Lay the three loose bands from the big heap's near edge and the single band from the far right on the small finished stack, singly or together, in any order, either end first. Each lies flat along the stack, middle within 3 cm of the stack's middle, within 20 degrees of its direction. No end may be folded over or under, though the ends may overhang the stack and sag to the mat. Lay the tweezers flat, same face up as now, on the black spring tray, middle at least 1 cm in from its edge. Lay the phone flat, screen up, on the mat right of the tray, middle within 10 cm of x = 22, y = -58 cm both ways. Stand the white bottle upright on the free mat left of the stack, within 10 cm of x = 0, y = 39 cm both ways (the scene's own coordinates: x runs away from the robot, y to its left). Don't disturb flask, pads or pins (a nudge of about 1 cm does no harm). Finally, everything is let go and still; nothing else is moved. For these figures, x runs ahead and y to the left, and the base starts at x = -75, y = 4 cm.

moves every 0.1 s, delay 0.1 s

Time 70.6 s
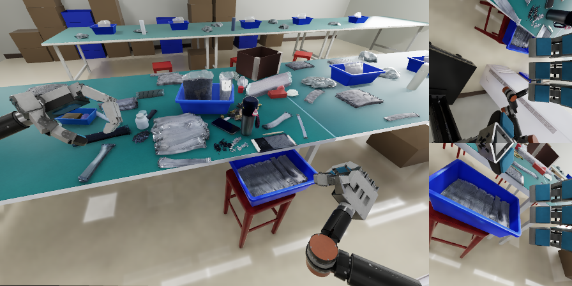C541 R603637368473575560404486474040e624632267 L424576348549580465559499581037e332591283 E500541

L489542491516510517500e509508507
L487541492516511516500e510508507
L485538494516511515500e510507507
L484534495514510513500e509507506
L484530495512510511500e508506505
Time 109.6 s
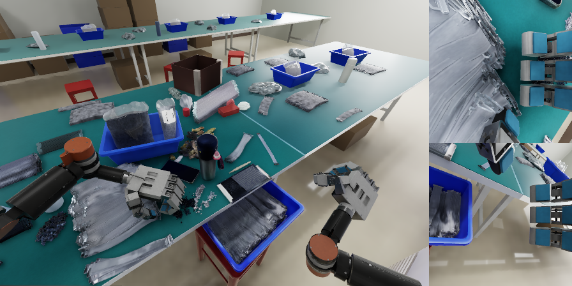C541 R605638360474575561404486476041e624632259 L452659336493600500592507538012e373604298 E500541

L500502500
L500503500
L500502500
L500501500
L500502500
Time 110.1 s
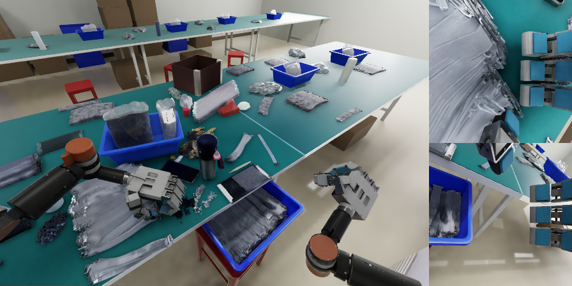C541 R605638360474575561404486476041e624632259 L452660336493600500592507538012e373604298 E500541

L500502500
L500502500
hold
L500501500
L500502500
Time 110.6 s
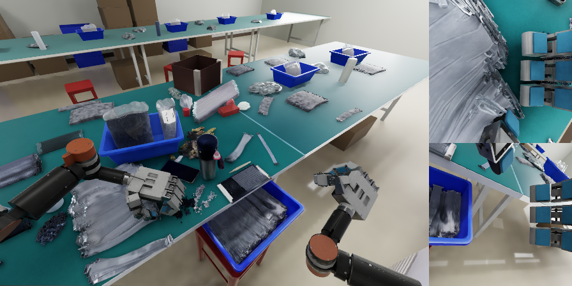C541 R605638360474575561404486476041e624632259 L452661336493600500592507538012e374604298 E500541

L500502500
L500500500
hold
hold
hold
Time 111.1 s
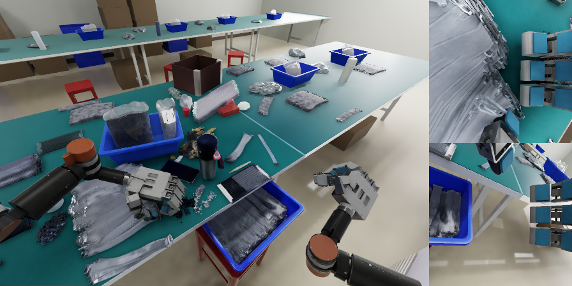C541 R605638360474575561404486476041e624632259 L452661336493600500592507538012e374604298 E500541

L500502500
L500502500
L500501500500500500487
L500501500500500500487
hold
hold
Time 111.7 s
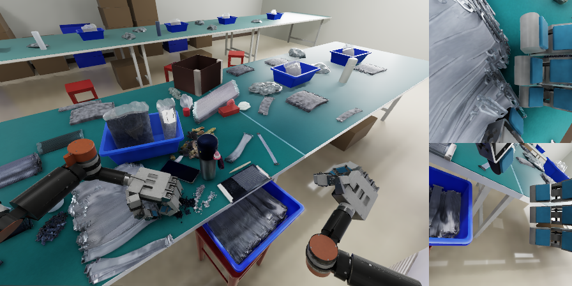C541 R605638360474575561404486476041e624632259 L452662336493600500592507538000e374604298 E500541

hold
L501497498500501500500
L502495497500502500500
L502492496500503500500
L503489495500504500500
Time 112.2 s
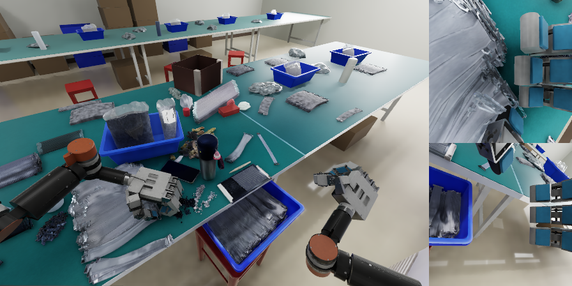C541 R605638360474575561404486476041e624632259 L453660335493600500593507536000e374604298 E500541

L503482496500503500500
L502476497
L500486499
L499497501
hold
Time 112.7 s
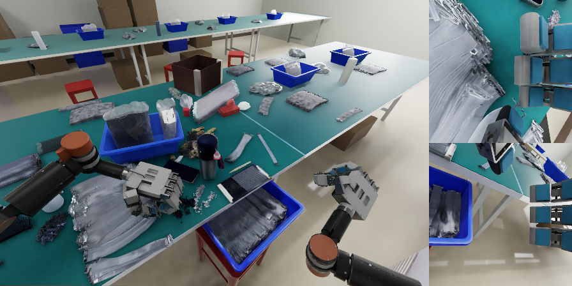C541 R605638360474575561404486476041e624632259 L454652333493600500594507533000e372602299 E500541

hold
hold
L493487497502501498500
L485475493503502496500
L480472491503502495500
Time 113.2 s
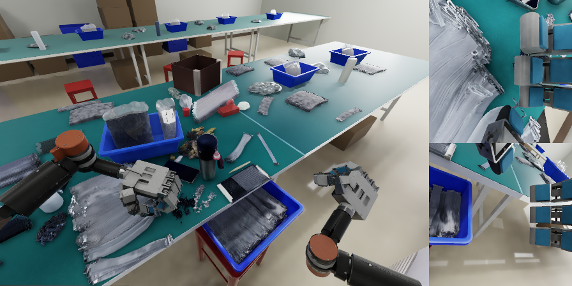C541 R605638360474575561404486476041e624632259 L452648333495600502595504532000e368601298 E500541

L478470491502501494500
L474468490503500493500
L471466488504500493500
L469467487503500493500
L469468487503500492500
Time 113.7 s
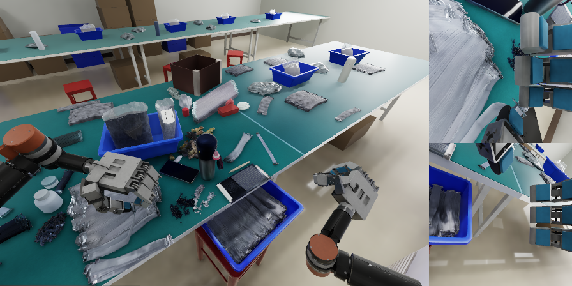C541 R605638360474575561404486476041e624632259 L439630326508599507595490530000e349598290 E500541

L466470486503499493500
L464473485502499494500
L464475485502500494500
L464476485503500494500
L467478486503500494500
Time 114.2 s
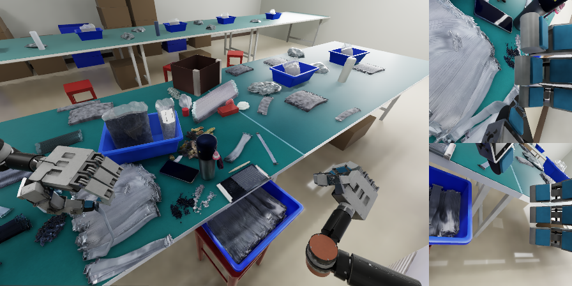C541 R605638360474575561404486476041e624632259 L420614319522597512593475529000e332591279 E500541

L469480487502500495500
L471482488501499496500
L473483488501499496500
L476480489502500495500
L478477491502500495500
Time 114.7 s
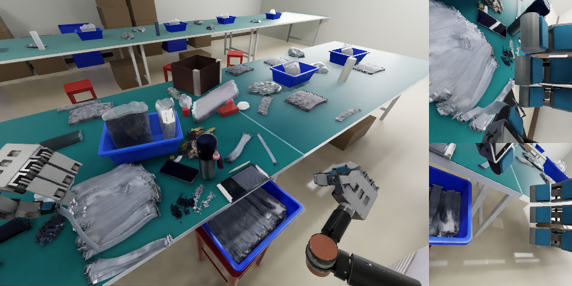C541 R604638360474575561404486476041e624632259 L405603312531594516590465528000e322583269 E500541

L485476486502503496500
L491475479501506496500
L496485484501506498500
L499497491501504500500
L500500492500503500500
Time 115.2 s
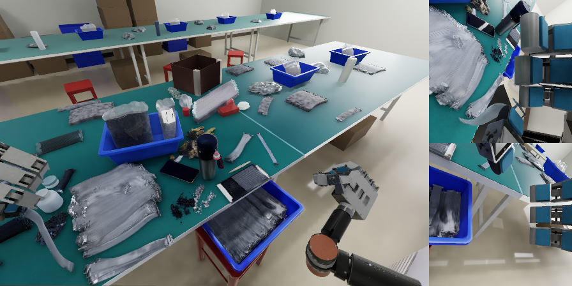C541 R604638360474575561404486476041e624632259 L399593304538591515589459520000e318577265 E500541

L500500492
L500499494500502500500
L500499495500503500500
L500499495
L500500495500502500500
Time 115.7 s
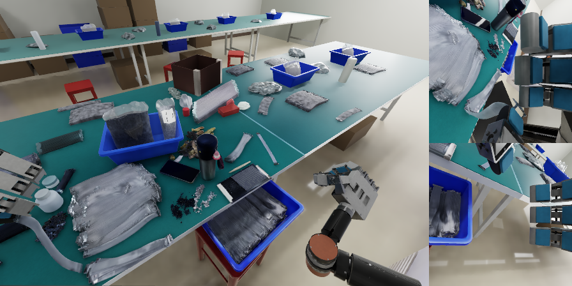C541 R605638360474575561404486476041e624632259 L399593300539591514590459516000e318576265 E500541

L500500496
L500500497
L500500497500501500500
L500500497
L500500497500502500500
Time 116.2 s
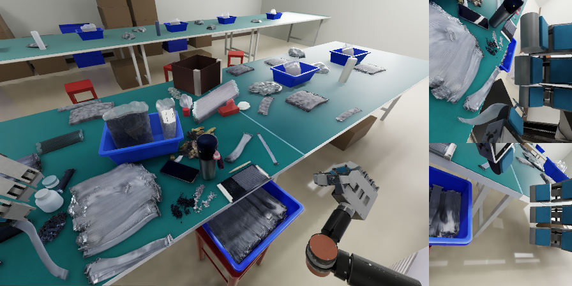C541 R605638360474575561404486476041e624632259 L399593298539591513590459514000e318576264 E500541

L500500497
L500499498e500495500
L500499498
L500499498500501500500
L500500498
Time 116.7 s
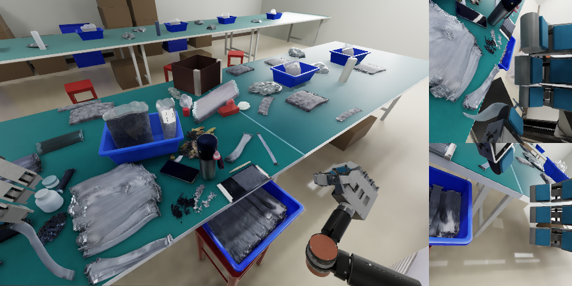C541 R605638360474575561404486476041e624632259 L399593297540591512590459512000e318575264 E500541

L500500498
L500500498500501500500
L500500498
L500500498500501500500
L500500497
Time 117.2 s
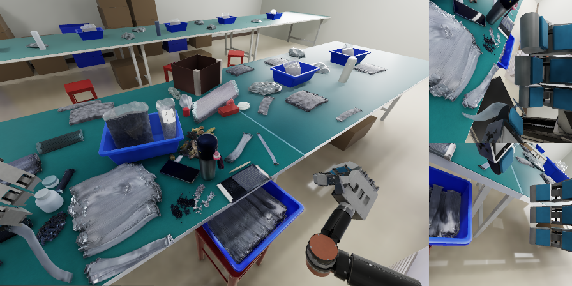C541 R605638360474575561404486476041e624632259 L399593296540591511591459511000e318575264 E500541

hold
hold
hold
hold
hold
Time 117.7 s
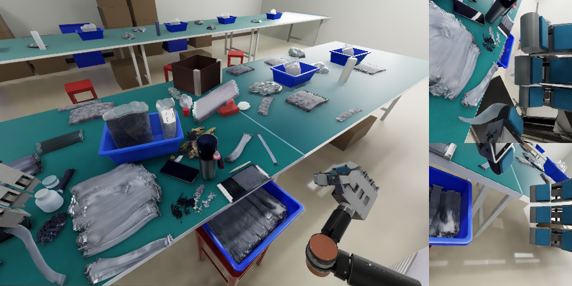C541 R605638360474575561404486476041e624632259 L399593295540591511591459510000e318575264 E500541

hold
hold
hold
hold
hold
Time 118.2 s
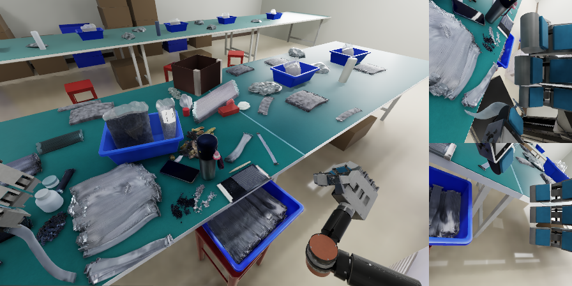C541 R605638360474575561404486476041e624632259 L399593295540591511591459510000e318575264 E500541

hold
hold
hold
hold
hold
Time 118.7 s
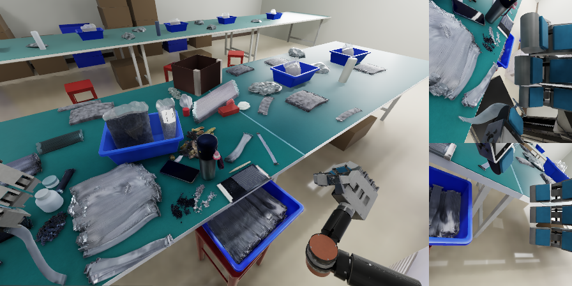C541 R605638360474575561404486476041e624632259 L399593295540591511591459510000e318575264 E500541

hold
hold
hold
hold
hold
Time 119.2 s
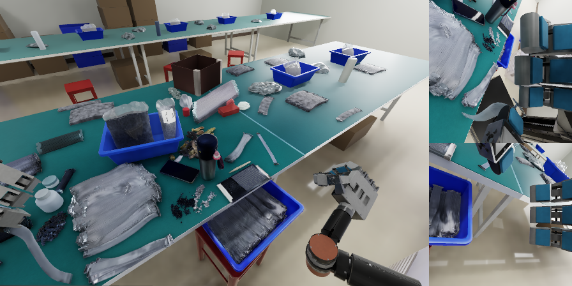C541 R605638360474575561404486476041e624632259 L399593295540591511591459510000e318575264 E500541

hold
hold
hold
hold
hold
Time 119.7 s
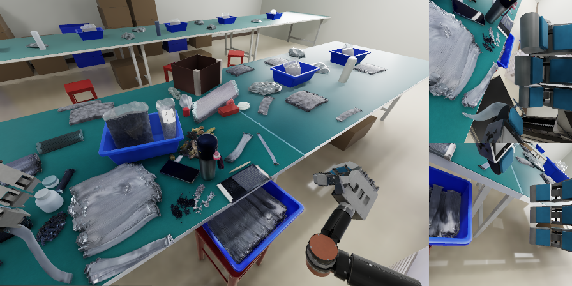C541 R605638360474575561404486476041e624632259 L399593295540591511591459510000e318575264 E500541

hold
hold
hold
hold
hold
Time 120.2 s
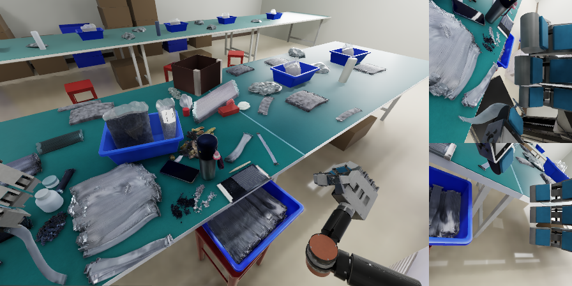C541 R605638360474575561404486476041e624632259 L399593295540591511591459510000e318575264 E500541

hold
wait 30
L501505502500501501500
L503511504500501503500
L504512505499500503500
L503512505499500503500
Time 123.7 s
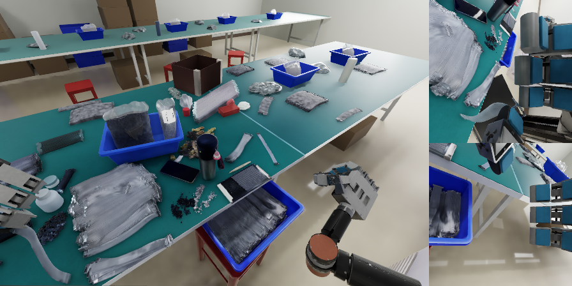C541 R605638360474575561404486476041e624632259 L400596296537592510592462510000e319577266 E500541

L502508503
L506505502
L511506503500500502500
L513506503
L512505503500500501500
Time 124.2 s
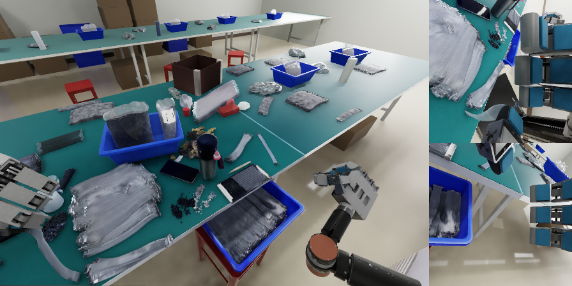C541 R605638360474575561404486476041e624632259 L404600298534594510593465510000e321580268 E500541

L512506503500500502500
L512506504
L509504503
L510504502499500501500e504498506
L512505503e504498507
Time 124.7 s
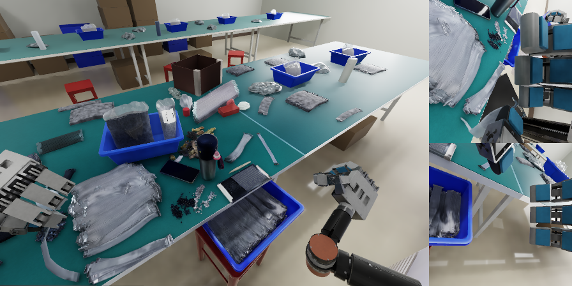C541 R604638360474575561404486476041e624632259 L409603300532594509594467511000e324583272 E500541

L512505503500500502500
L512505503
L512505503500501502500
L512506503
L511504503
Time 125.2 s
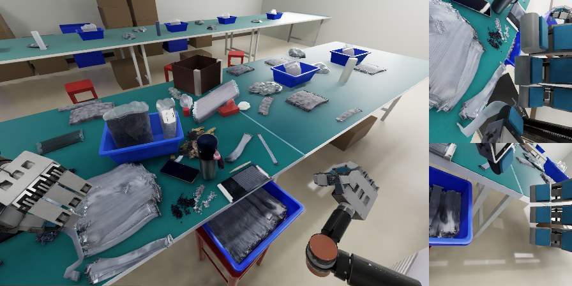C541 R605638360474575561404486476041e624632259 L416606301528596509595471511000e326584275 E500541

L510505502500500501500
L511506503499500502500
L512506503499500502500
L512506503500500502500e505497507
L512507503e505496508
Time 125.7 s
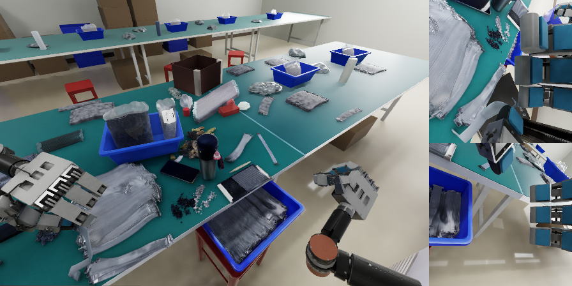C541 R604638360474575561404486476041e624632259 L422609303526596508596474511000e330586279 E500541

L512506503500500502500
L509505502
L509506502500500502500
L511507503
L511507503500500502500
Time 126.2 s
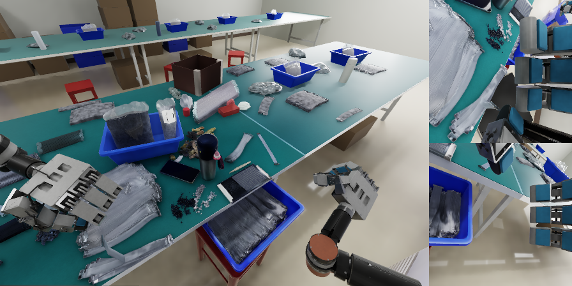C541 R605638360474575561404486476041e624632259 L428613304522597508597477511000e333587282 E500541

L511508503499500502500
L512507502499501502500
L512507502
L509506503500500502500e505497506
L508507502e505496506
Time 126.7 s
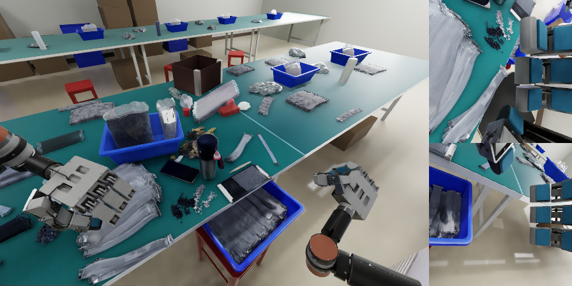C541 R605638360474575561404486476041e624632259 L433617306519598507598481511000e338589286 E500541

L509508502500500502500
L510509503499500503500
L511509503
L511509502500500502500
L510509502500500503500
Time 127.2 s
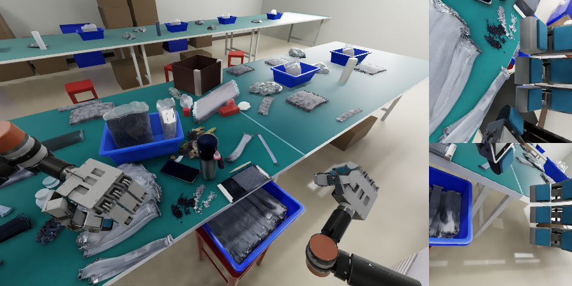C541 R605638360474575561404486476041e624632259 L439621307514599506598485511000e342589289 E500541

L508507502
L508507502500500502500
L510509502499500503500
L510509503499501503500
L510509503
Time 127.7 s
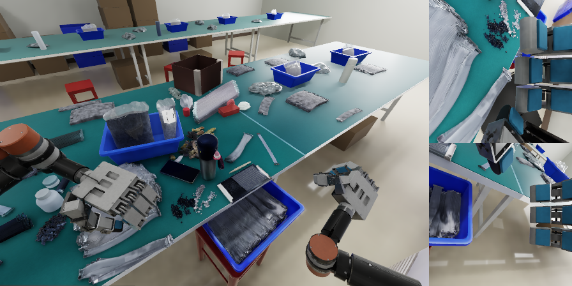C541 R605638360474575561404486476041e624632259 L443626308509599505599490511000e346591292 E500541

L510509502500500502500
L510509502499500503500
L508507502
L508508502500500502500
L508510502
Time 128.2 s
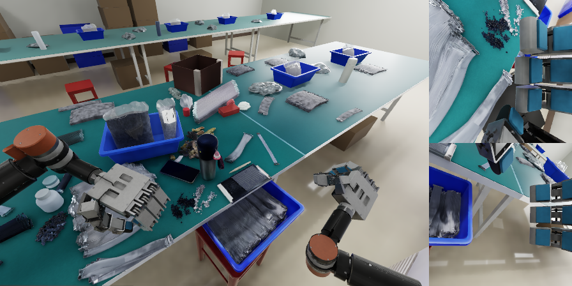C541 R605638360474575561404486476041e624632259 L448631310505600504599494511000e352593295 E500541

L509510502500500502500
L509511502499500503500
L509510502
L509510502500500502500
L508509501
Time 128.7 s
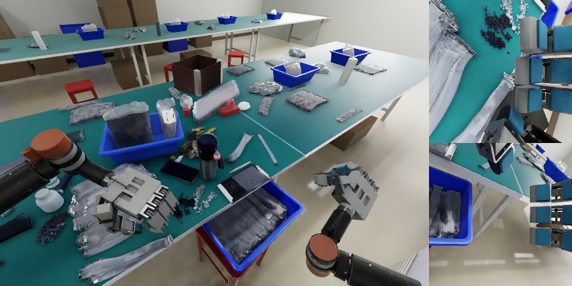C541 R605638360474575561404486476041e624632259 L453637311501600504599498511000e357595297 E500541

L507508501500500502500
L507510502
L508511502499500502500
L508511501
L508511501500500502500
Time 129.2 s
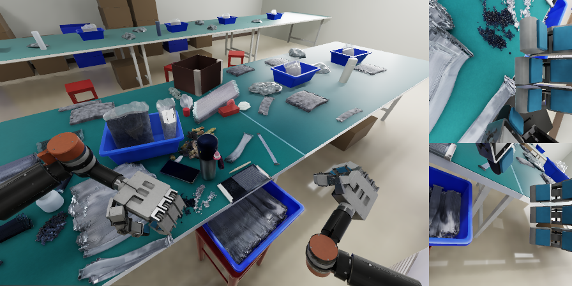C541 R605638360474575561404486476041e624632259 L457642312498600503599502512000e362596298 E500541

L507510501
L506509502500501501500
L504505501
L504504500
L504506501
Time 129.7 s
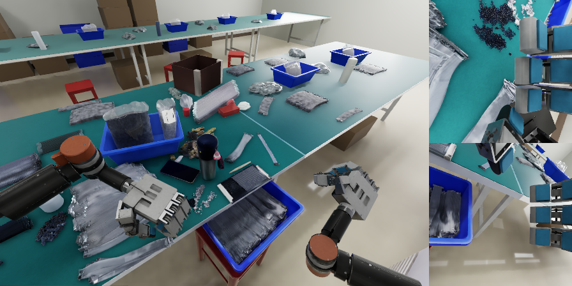C541 R605638360474575561404486476041e624632259 L460647313495600503599504511000e367598299 E500541

L504507501499500501500
L504506501
L504505501
L503505501
L503504500
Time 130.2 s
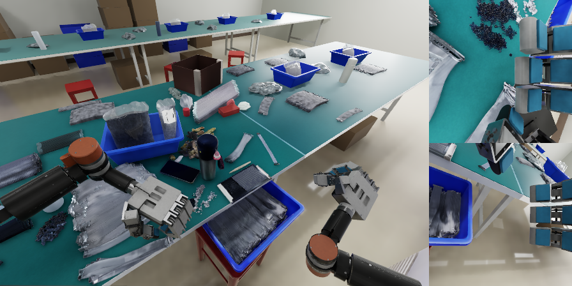C541 R605638360474575561404486476041e624632259 L462650313495600503599505511000e370599299 E500541

L503503500
L502503501
L502503501
L502503500
L502503500
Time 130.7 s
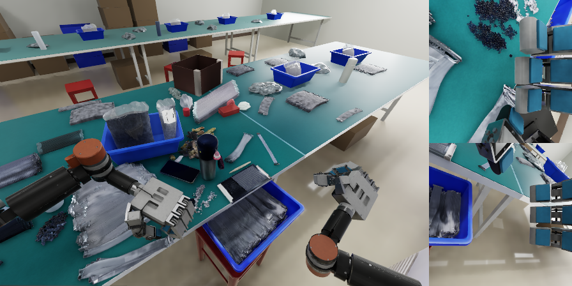C541 R605638360474575561404486476041e624632259 L463652314495600503599505511000e372600299 E500541

L502502500
L501502500
L501502501
L502502501500500501500
L502502500
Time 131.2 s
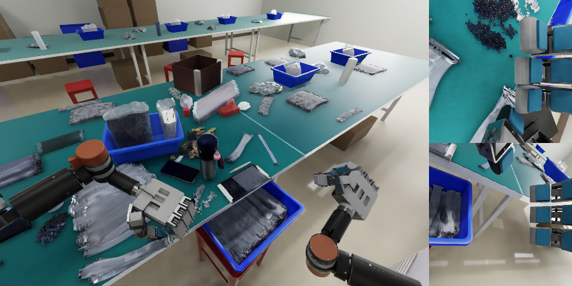C541 R605638360474575561404486476041e624632259 L464653314494600503599505511000e374600299 E500541

hold
L501502500
L501502501
L501502500
L502502500
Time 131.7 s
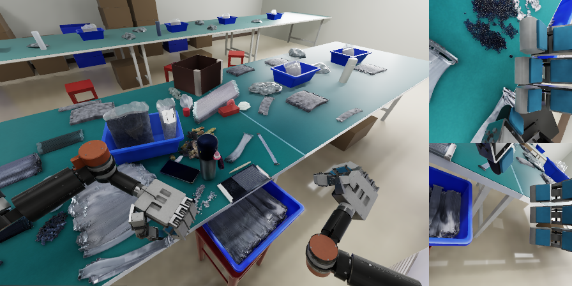C541 R605638360474575561404486476041e624632259 L464654314494600503599506511000e375601300 E500541

L502502500
hold
hold
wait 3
L500494500500500500514
L500488500500500500514
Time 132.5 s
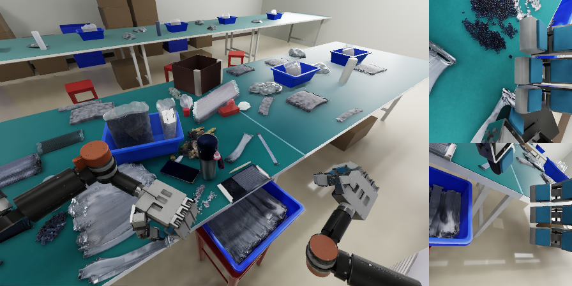C541 R605638360474575561404486476041e624632259 L465654314494600503599506511002e375600300 E500541

L499478501500500500540
L499470501500500500537
L500472501501500500540
L500476501501500500540
L499482501500500500540
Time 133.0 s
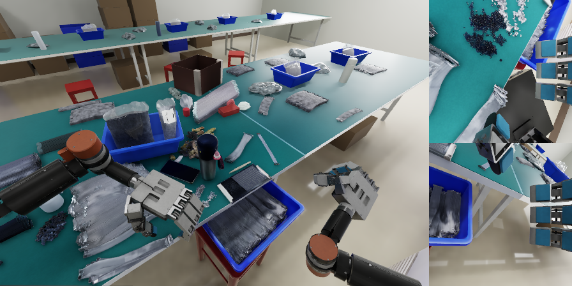C541 R605638360474575561404486476041e624632259 L465642314494600502599506511067e371596301 E500541

L500487501500500500537
L500493500501500500522
L500498500501500500508
hold
hold
